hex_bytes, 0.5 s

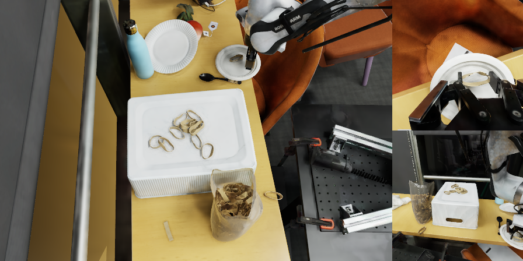R 195 954 758, 1 100 0, -25 0 -97, 52. Camera 985, -1 90 44, 100 1 0

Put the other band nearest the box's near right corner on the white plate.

7FA8017F27F18038043FC
